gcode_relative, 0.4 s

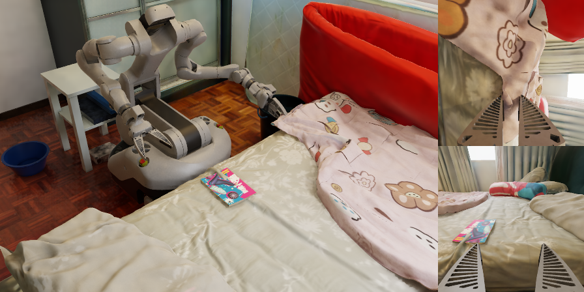R 340 -269 539, 93 -2 -37, -2 -100 -1, 119. L 399 469 455, 93 0 -36, 36 1 93, 32. Camera 1585 -1026 1550, -62 55 -56, 66 75 0

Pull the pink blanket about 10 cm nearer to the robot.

T2 G91 G1 X0.3 Y0.1 Z0.2 A0.4 B0.0 C0.1 S65.2
